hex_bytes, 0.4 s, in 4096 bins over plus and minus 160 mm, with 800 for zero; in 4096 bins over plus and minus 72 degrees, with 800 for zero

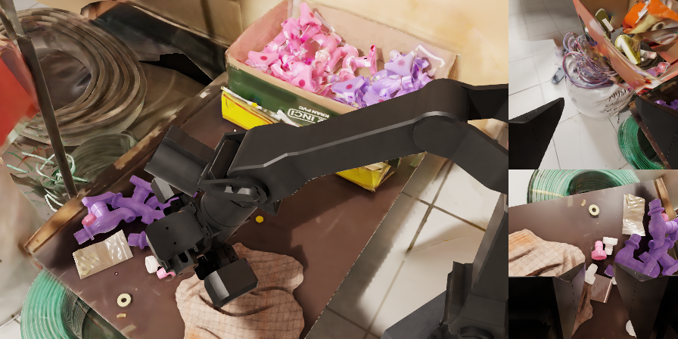R -94 598 332, -44 90 4, -50 -29 81, 34. L -433 358 209, -39 63 67, 86 -2 51, 86. Camera 655, 0 78 63, 100 0 0

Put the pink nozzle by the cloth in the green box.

80F80C8B87FF8007FF966800800800800800800005
